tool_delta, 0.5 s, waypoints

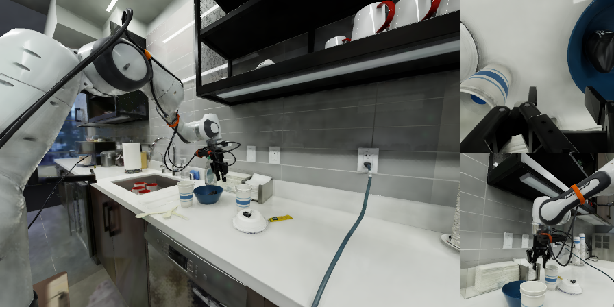R -48 215 791, 18 98 0, -60 11 80, 54. Camera 359, 0 9 100, 100 0 0

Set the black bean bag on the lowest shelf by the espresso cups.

R529596520512518508511
